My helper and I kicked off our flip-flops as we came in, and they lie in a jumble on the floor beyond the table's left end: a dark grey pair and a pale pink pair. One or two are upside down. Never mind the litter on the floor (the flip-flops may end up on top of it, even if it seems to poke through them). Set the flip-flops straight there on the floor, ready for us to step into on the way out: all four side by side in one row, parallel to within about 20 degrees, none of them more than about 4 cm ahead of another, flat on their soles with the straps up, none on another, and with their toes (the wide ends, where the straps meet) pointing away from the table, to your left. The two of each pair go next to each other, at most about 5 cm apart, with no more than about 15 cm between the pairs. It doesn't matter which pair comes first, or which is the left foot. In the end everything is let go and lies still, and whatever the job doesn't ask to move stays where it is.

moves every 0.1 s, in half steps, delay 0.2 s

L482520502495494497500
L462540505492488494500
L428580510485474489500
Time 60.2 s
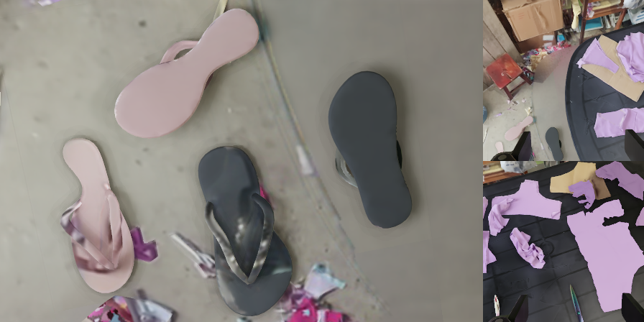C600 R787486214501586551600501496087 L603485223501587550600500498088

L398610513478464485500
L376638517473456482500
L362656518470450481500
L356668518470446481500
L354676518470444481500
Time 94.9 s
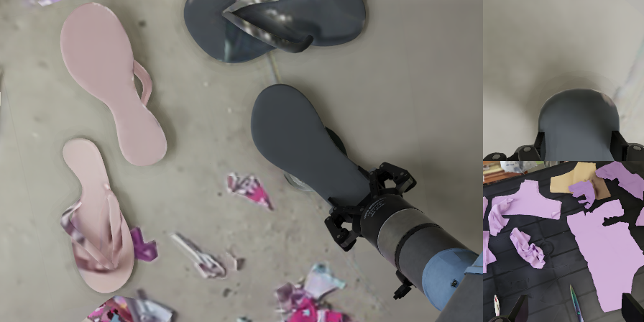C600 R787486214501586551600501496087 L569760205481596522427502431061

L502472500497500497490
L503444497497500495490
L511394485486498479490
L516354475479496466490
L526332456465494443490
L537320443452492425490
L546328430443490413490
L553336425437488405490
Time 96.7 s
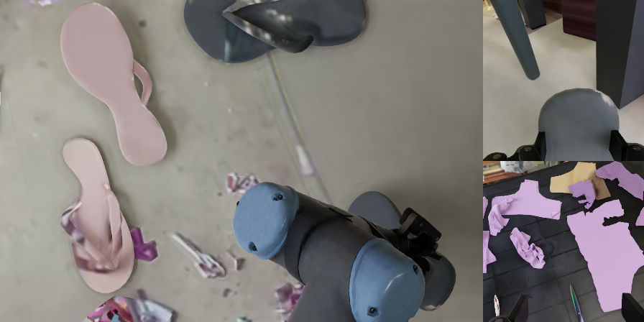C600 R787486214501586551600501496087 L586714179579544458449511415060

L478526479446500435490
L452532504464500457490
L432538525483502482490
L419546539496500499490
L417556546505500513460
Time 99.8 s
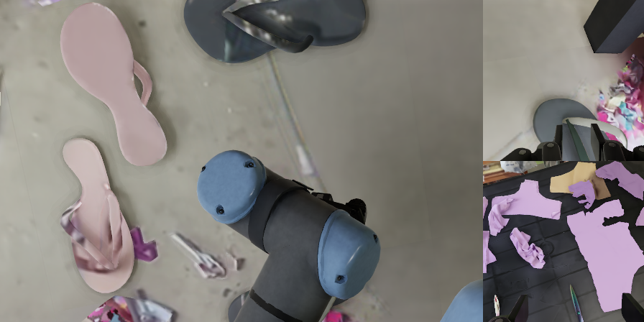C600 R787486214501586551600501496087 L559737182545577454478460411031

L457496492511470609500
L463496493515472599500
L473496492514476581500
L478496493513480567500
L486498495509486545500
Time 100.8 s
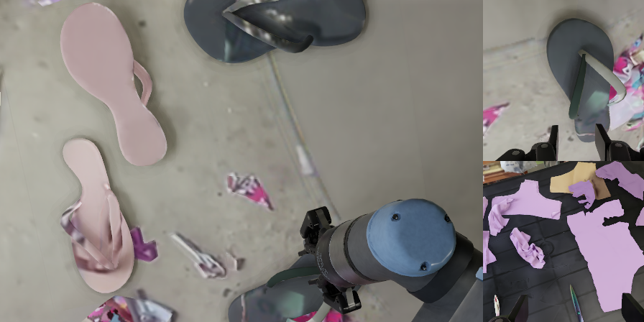C600 R787486214501586551600501496087 L550737180486593465526469409039

hold
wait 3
L498522490
L495544481500500502500
L492578467
L487604456501500506500
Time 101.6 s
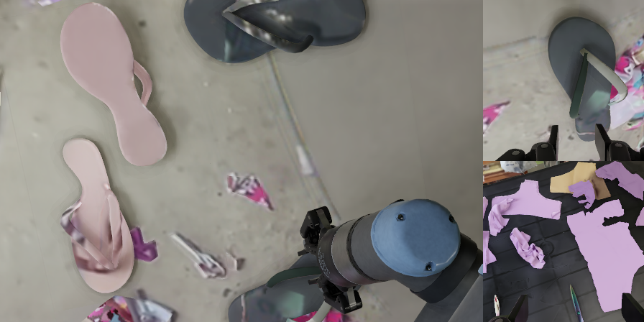C600 R787486214501586551600501496087 L550738179485592465527470409039

L484610454
L485606456
L487588464
L491568471
L493546481500500500461
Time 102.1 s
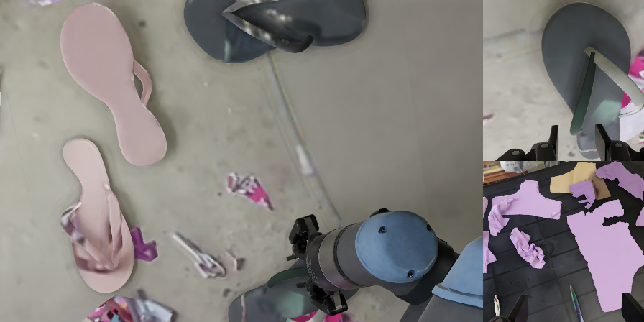C600 R787486214501586551600501496087 L548753174483592466528471408039

L495528487500500500461
L498516492500500500461
L499508496
L500504498500500498477
L500502498500500498483
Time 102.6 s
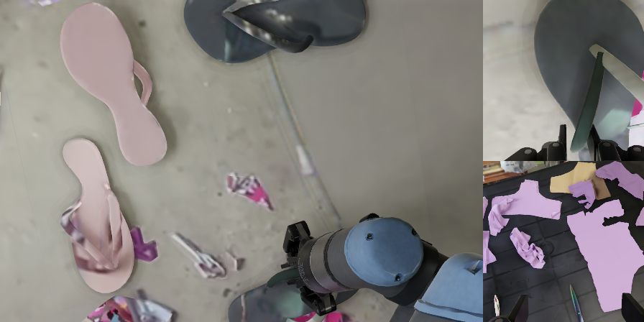C600 R787486214501586551600501496087 L547759171482592466528471408018

L500500498500500498483
L500500500500500500483
hold
hold
hold
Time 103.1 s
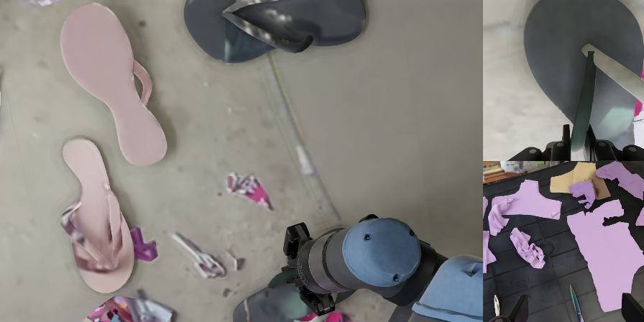C600 R787486214501586551600501496087 L547759171483592465527471408017

L500472506
L499444511502498501490
L496428532511472503490
L492422551520446505490
L491440568526420506490
L491460577530402505490
L492476582530390505490
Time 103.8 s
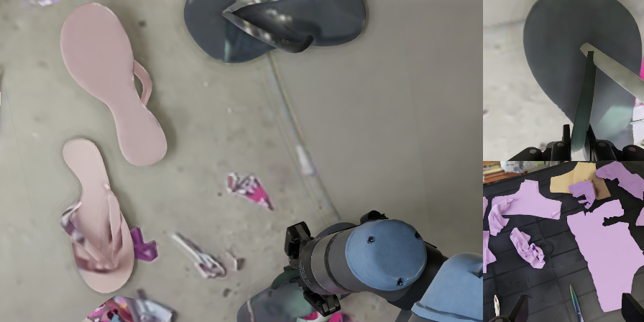C600 R787486214501586551600501496087 L547751175486594468540476412017

L491488585529384501490
L491494585527380499490
L489496585524378496490
L487498586519376493490
L487498588516376490490
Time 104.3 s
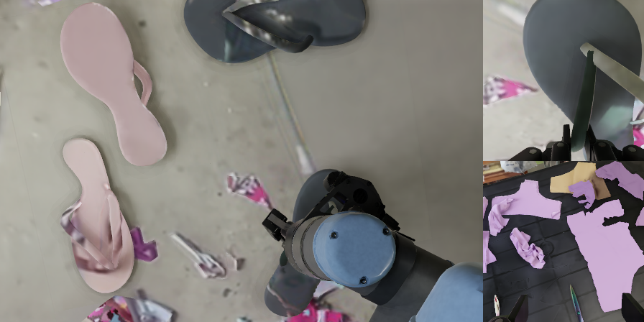C600 R787486214501586551600501496087 L546748187500598479583488446017

L487498588511376487490
L487496588508376483490
L487496588503376481490
L487496588500378477490
L487496588497378472490
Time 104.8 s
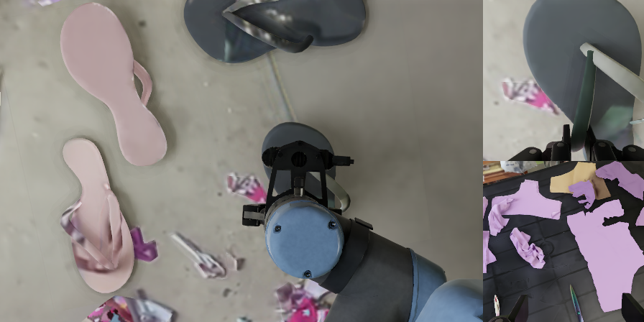C600 R787486214501586551600501496087 L545749200516598492599484506017

L487496588495380470490
L487496586490380468490
L487496586487382464490
L487498580484392463490
L490500575482400463490
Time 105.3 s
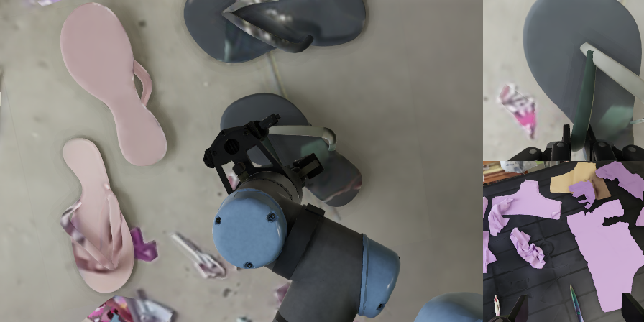C600 R787486214501586551600501496087 L544748213532595505572472563017

L494514557486422469490
L498526542488440476490
L499524527492462484490
L500520515496478491490
L500512508497488495490
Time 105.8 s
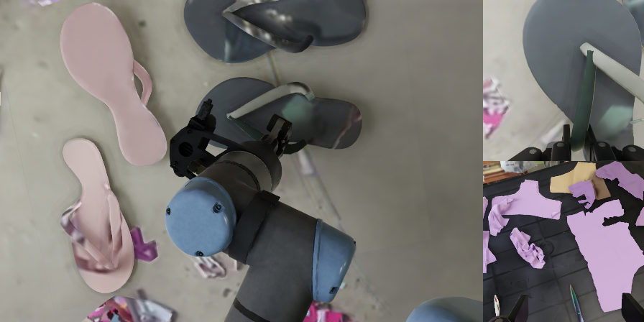C600 R787486214501586551600501496087 L542750223542589515534469589017

L500508502499494496490
L502504500
hold
hold
hold
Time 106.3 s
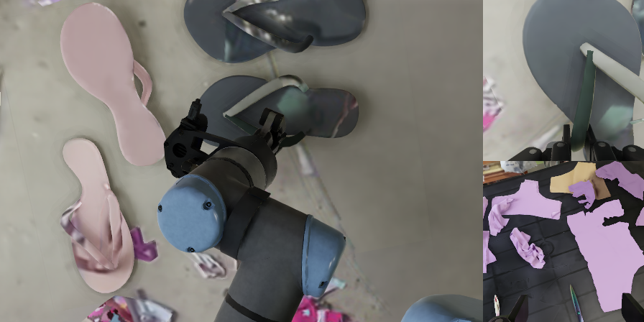C600 R787486214501586551600501496087 L542751224544588516528470591017

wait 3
L500518500500512502490
L500538500500522502490
L500548500499522502490
L500552500498518500490
L500540500498512500524
L500528500500508500524
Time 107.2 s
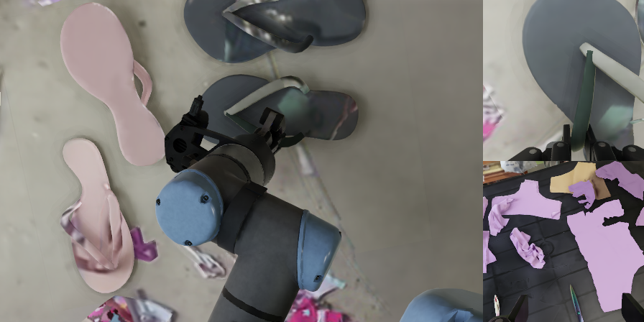C600 R787486214501586551600501496087 L542756224545589513535470589017

L500516500500504500524
L500508500500502500524
L500504500500502500515
hold
hold
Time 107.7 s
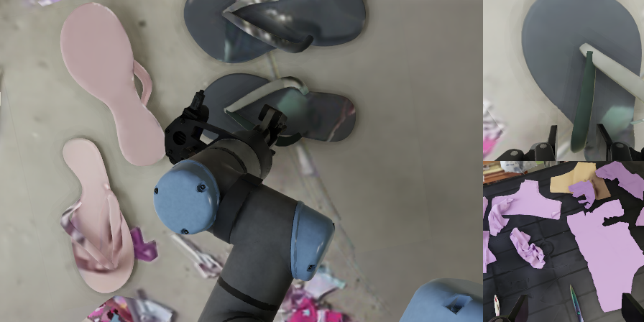C600 R787486214501586551600501496087 L542759224545589512537470588041

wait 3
L491474498498496500500
L483450496498494500500
L461426493489470507510
L438410493481446513510
L430420493473424517519
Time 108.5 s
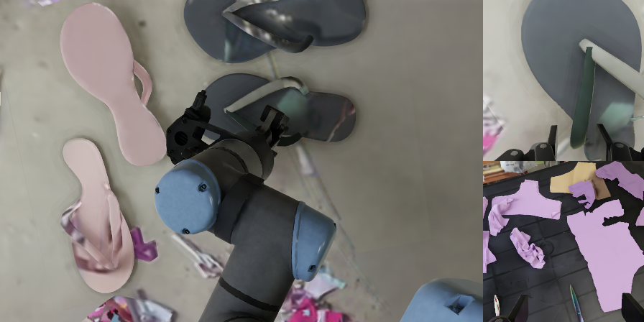C600 R787486214501586551600501496087 L542756223545589511536471589041

L428434492470406518519
L428452493472396519518
L430466493474390519517
L431474495478386520515
L431478495482384519514
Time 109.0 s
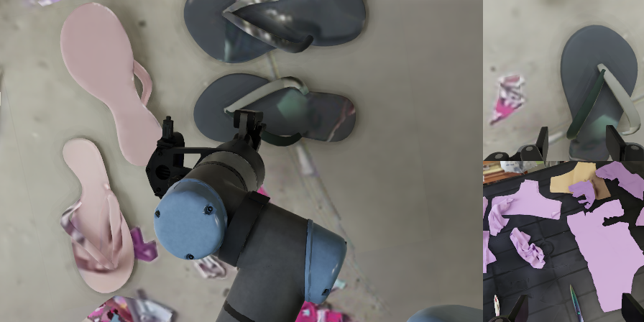C600 R787486214501586551600501496087 L532746222531594514496486599059

L431480495486384518512
L431480495490384517511
L431480495496382516509
L434482494500382515509
L438484491505382513507
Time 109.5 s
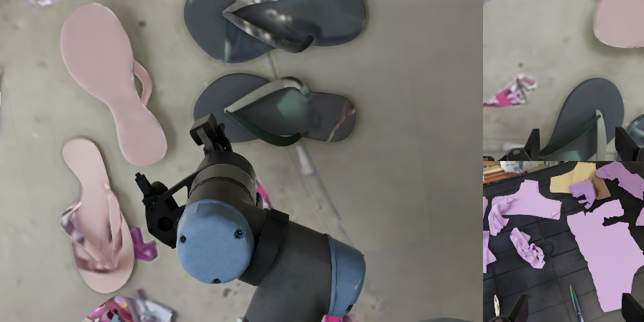C600 R787486214501586551600501496087 L522744221511597519442491581078

L438484491509382512507
L438484491513382511505
L438484491518382512500
L438484493521386511500
L438484493525388510500
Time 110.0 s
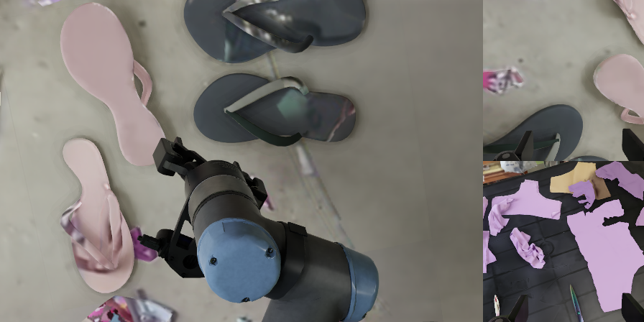C600 R787486214501586551600501496087 L513741220491597523407484532085

L443484494527398510500
L449486494529410507500
L457488494526424506500
L464490495524436504500
L474494496517456504500
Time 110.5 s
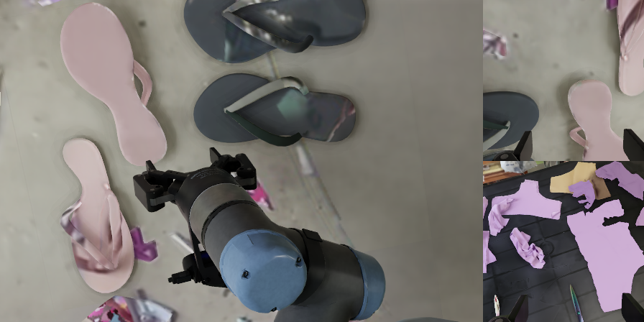C600 R787486214501586551600501496087 L504739219473593526405479478086

L483496496511472503500
L489498499507484502500
L493498498502492501500
L496498499
hold
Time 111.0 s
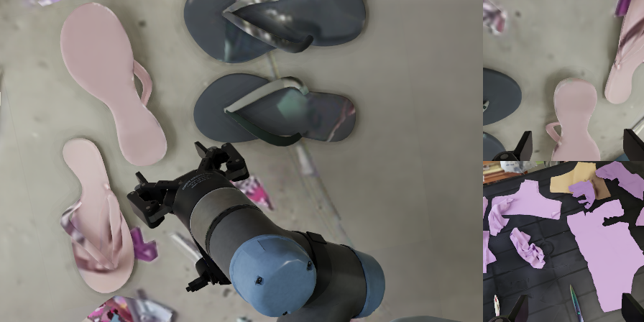C600 R787486214501586551600501496087 L501739219467590527411480460086

hold
hold
hold
L491524506
L482548511
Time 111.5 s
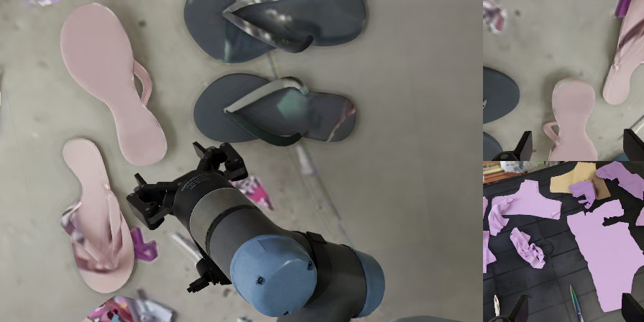C600 R787486214501586551600501496087 L501739219467590527411479458086

L468586519
L459616525
L457622527
L460618529
L469596524
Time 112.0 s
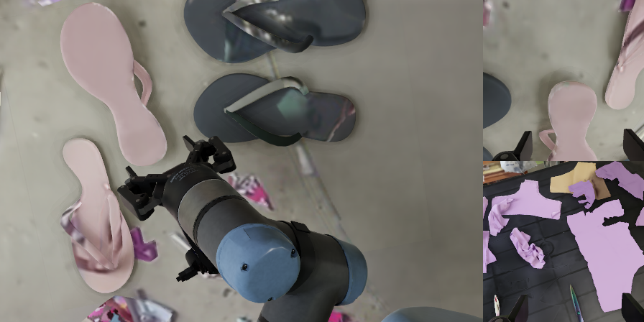C600 R787486214501586551600501496087 L496749221466590527411479458086

L476576519
L486552512501500498460
L492534508501500498460
L497520505501500498460
L500510502
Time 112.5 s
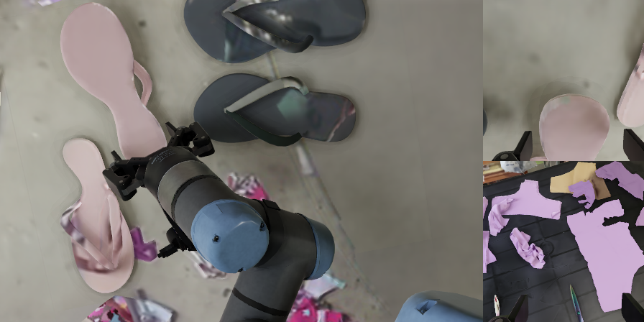C600 R787486214501586551600501496087 L492761224466590527411479458086

L502506500500500498460
L502504500500500500460
L502502500500500500460
L502502500500500500460
hold
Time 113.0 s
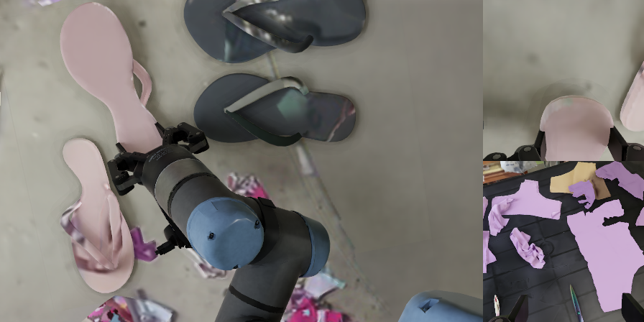C600 R787486214501586551600501496087 L492762225467590527411480458061

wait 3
L503474497498500499490
L507446494497500497490
L517398485490498492490
L523358478485498489490
L548336455472496478490
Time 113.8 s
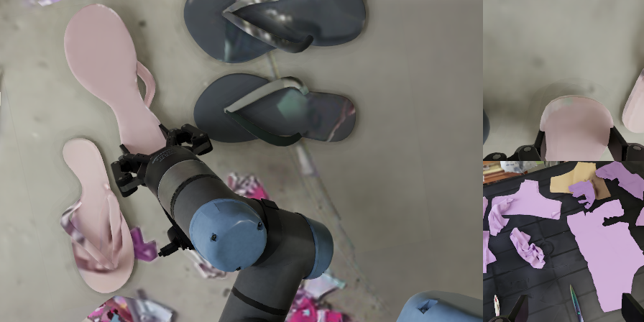C600 R787486214501586551600501496087 L493760224468591526411481458061

L571326437459494469490
L598332413447492460490
L618342396436490452490
L632350384429490448490
L638356378426488444490
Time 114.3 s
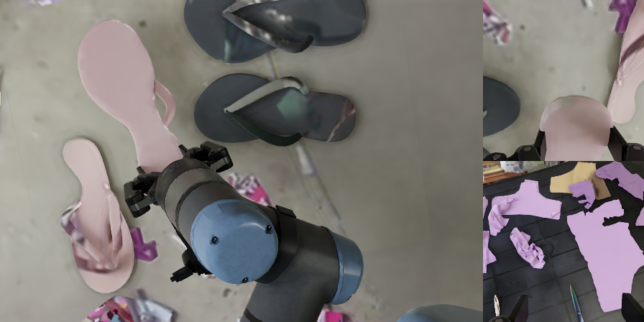C600 R787486214501586551600501496087 L503737215483598507410487459061

L646362374422488444490
L647368372419488442490
L654380366415488441490
L657392363410488438490
L661412360406490437490
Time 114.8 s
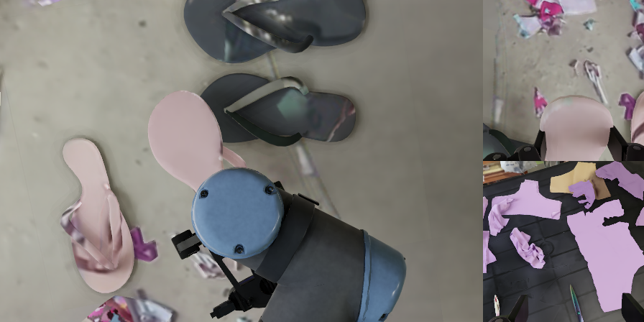C600 R787486214501586551600501496087 L526718196513594468410498456061

L663428360403490436490
L661448360401490436490
L664468359401492436490
L663488362399492437490
L662502364399494437490
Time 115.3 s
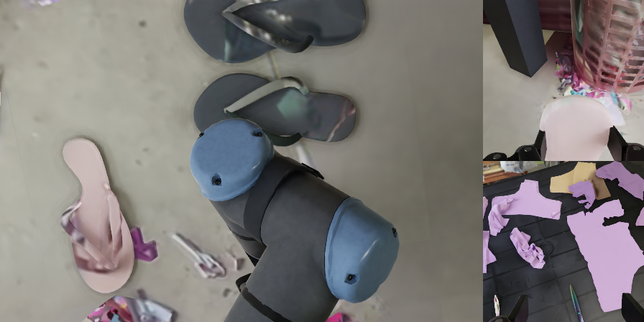C600 R787486214501586551600501496087 L551707175543558431414504449061

L644518377412496444490
L630528387424496451490
L581538436448498468490
L537544482468500481490
L496546526485500491490
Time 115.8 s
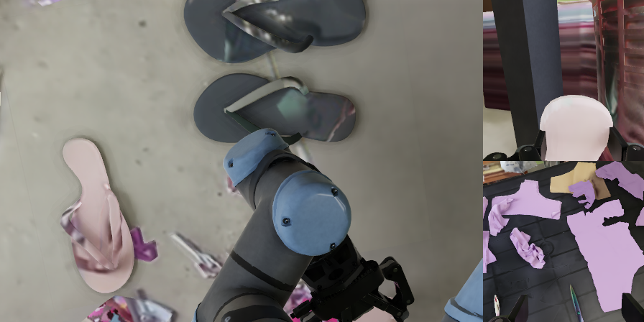C600 R787486214501586551600501496087 L573710156556506417417504444060

L469544555496500499490
L455544573502500501490
L448542581505500505490
L445544586510500508490
L445546586515500509490
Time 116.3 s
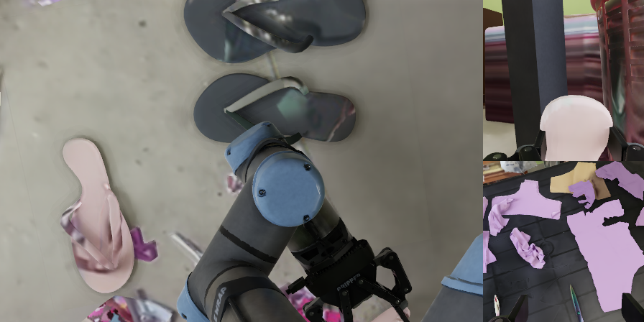C600 R787486214501586551600501496087 L571716161556500417417504444060

L445554586522498513490
L447558584527498518490
L450566581532498521490
L452572578535498522490
L455580573535498524490
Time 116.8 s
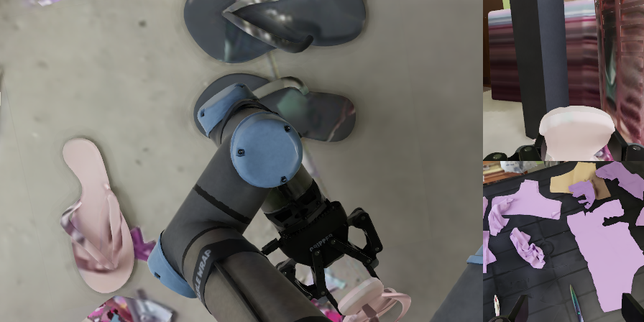C600 R787486214501586551600501496087 L564724174556511418417504444060

L456586571537498526490
L459590564537498526490
L463594559537500526490
L470596551535500524490
L474596544535500522490
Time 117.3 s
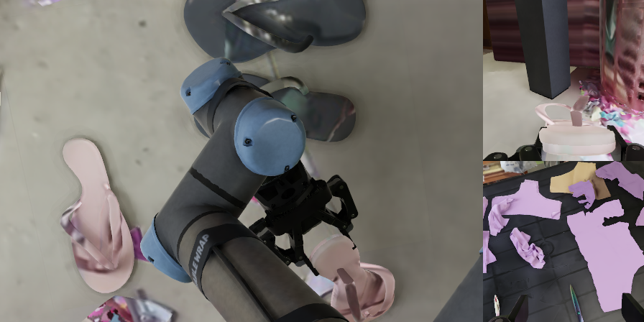C600 R787486214501586551600501496087 L558737184555533423418504443060

L480596536532500521490
L483594531532498521490
L487586524530498519490
L489580521527498518490
L491558515520498514526
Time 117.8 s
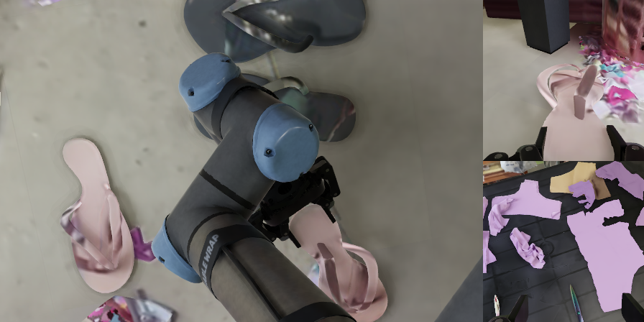C600 R787486214501586551600501496087 L555751190550552431417504444059

L494538510513500509526
L495522505507500504526
L497510503505500503526
L499504502502500501521
hold
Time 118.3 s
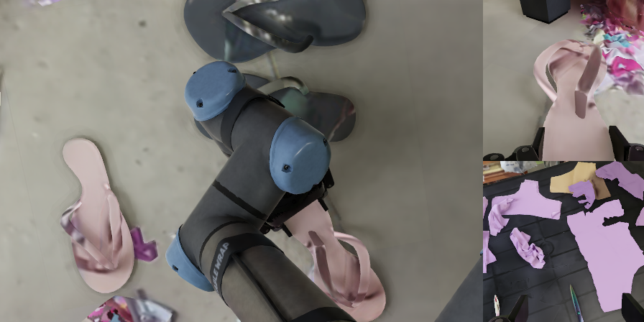C600 R787486214501586551600501496087 L554758191547560435417504444081

hold
L497498503
L495498503
L495498503
L496498501
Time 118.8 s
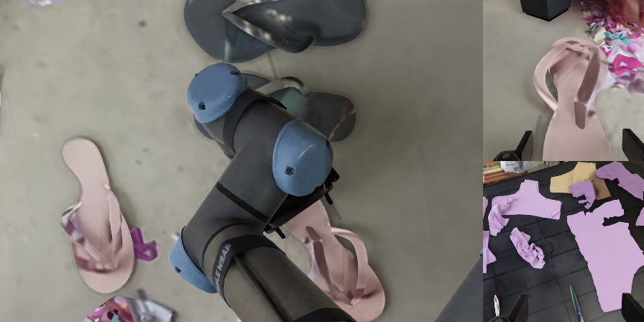C600 R787486214501586551600501496087 L554759191547561436418504444084

hold
hold
hold
hold
hold
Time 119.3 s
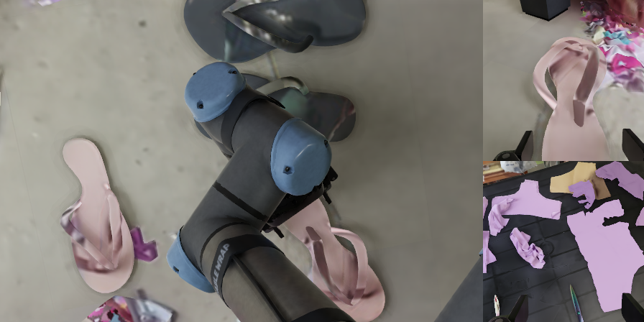C600 R787486214501586551600501496087 L554758192547561436418504444084

L497476505504502499500
L494450510509502496500
L500428475531508490479
L508414440550512485479
L521434396562516484460
L533458364570518484460
L544494373555514488471
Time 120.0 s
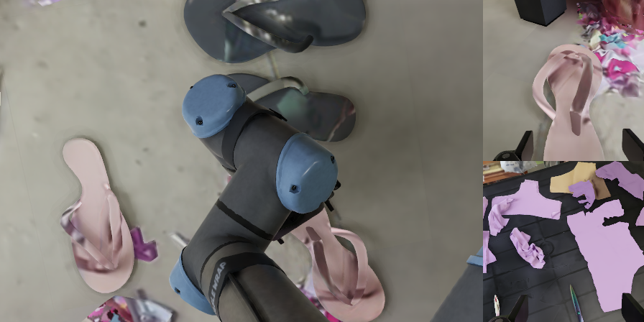C600 R787486214501586551600501496087 L553750188548567443416516448069

L552524394539512492477
L547536424524506496492
L541540448512504499500
L535534466506502499460
L526524479504500499460
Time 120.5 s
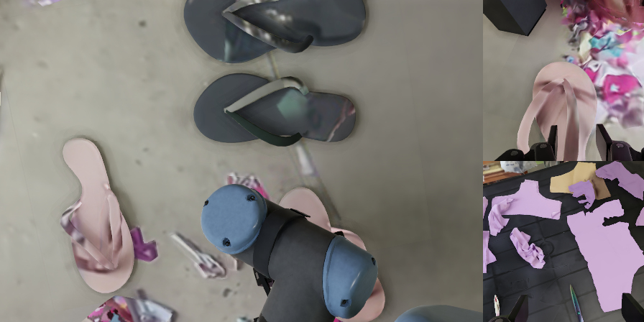C600 R787486214501586551600501496087 L559751172548576457414531459040

L517514487501500498460
L513508493
L509506496500500498476
L508504498500500500486
L508504498500500500486
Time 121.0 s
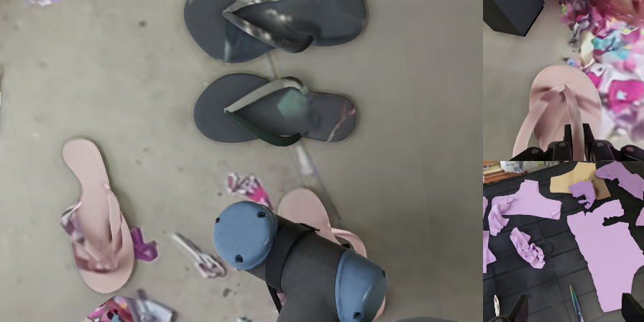C600 R787486214501586551600501496087 L561754170548577458414532459014

L506502499500500500486
L504500499
hold
hold
hold
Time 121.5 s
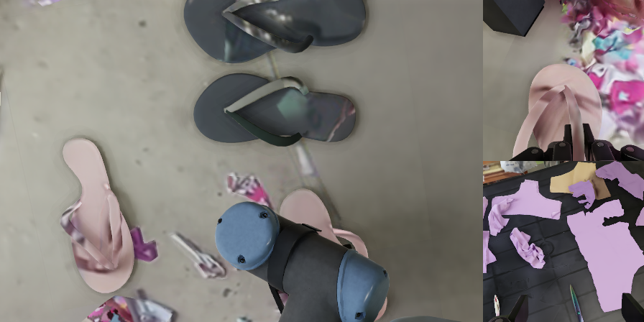C600 R787486214501586551600501496087 L562754169548577458414532459014

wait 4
L495474503
L493450504502502500490
L481434507515522502490
L472428511530542505490
L462442514541566508490
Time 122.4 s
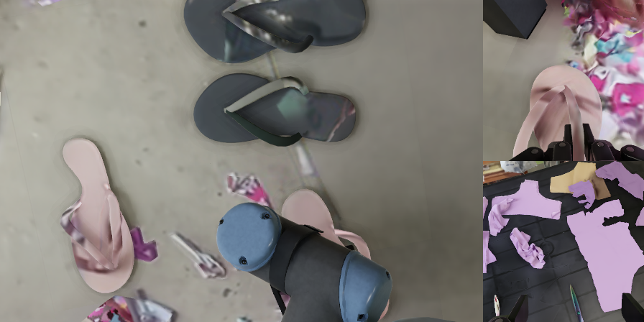C600 R787486214501586551600501496087 L562751169548577458414532460014

L456458515548582511490
L453476516549594512490
L453488518549600512490
L451494519543604514490
L451498519537606515490
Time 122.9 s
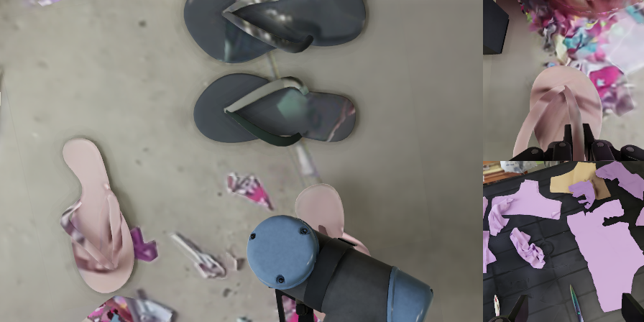C600 R787486214501586551600501496087 L556744172529588462405533502014

L456500515531610517490
L456502515526610520490
L456502515518612522490
L456502515512612524490
L456500515504612526490
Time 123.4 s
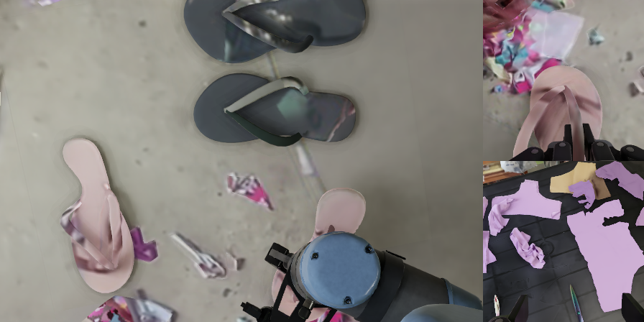C600 R787486214501586551600501496087 L548744175502596471421519558014

L456500515499612529490
L454500516493612531490
L456500515487610532490
L456500515482608534490
L458500515476604537490
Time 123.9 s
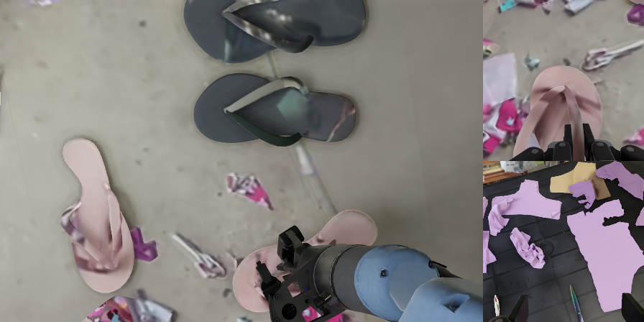C600 R787486214501586551600501496087 L541745177473594480465509593014

L462502514474594536490
L464504513471586534490
L473514509474566527490
L479524505479550522490
L488522503485532514490
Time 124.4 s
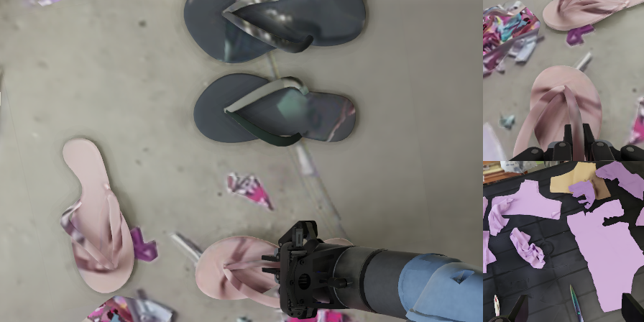C600 R787486214501586551600501496087 L535745180449586489512519597014

L494518500492518508490
L498510499495510505490
L500506498
hold
hold
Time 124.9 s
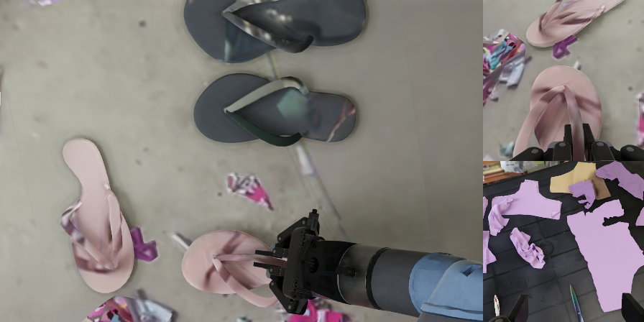C600 R787486214501586551600501496087 L534748181443582492523526594014

hold
hold
hold
hold
hold
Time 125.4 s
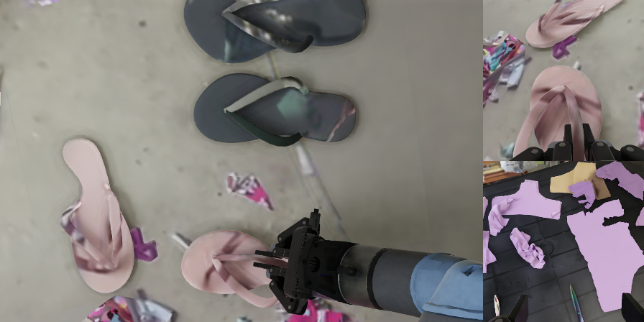C600 R787486214501586551600501496087 L534748180442581492524526594014

L504520501
L509540502498504500490
L509550504
L509554504
L507542502500502500527
L504528501500502500526
L502518501500502500526
L502510501500502498526
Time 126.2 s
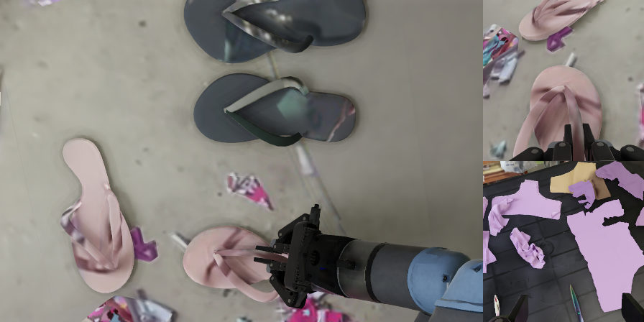C600 R787486214501586551600501496087 L535755180442581492525527593014

L500506502500500498516
hold
hold
hold
hold
